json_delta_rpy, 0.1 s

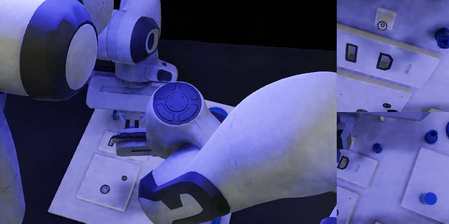R 297 35 150, 24 6 -97, 11 -99 -3, 36. L 386 120 98, -60 6 -80, 3 -99 -10, 11. Camera -126 13 958, 54 3 -84, 5 -100 0

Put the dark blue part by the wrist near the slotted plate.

{"right": {"position": {"x": -17.9, "y": -11.1, "z": -8.9}, "rotation": {"roll": -0.4, "pitch": 4.9, "yaw": -3.3}, "grip": 0.51}, "left": {"position": {"x": 0.6, "y": 2.2, "z": -10.2}, "rotation": {"roll": 1.1, "pitch": -0.2, "yaw": -4.2}, "grip": 0.00}}
